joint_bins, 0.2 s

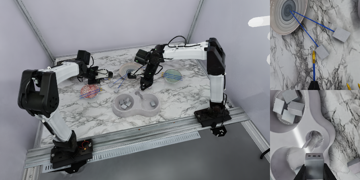R joints 52 115 93 -57 -16 -12, 229 -38 100, -9 32 -94, 89 -39 -22, 23. L joints -22 99 66 -29 21 82, 356 187 104, 28 -50 -82, -87 22 -44, 1. Camera -263 151 768, 58 -16 -80, -27 -96 0

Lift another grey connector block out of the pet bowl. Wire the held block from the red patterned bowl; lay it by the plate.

123 137 140 124 124 148 26 124 134 129 144 133 146 0
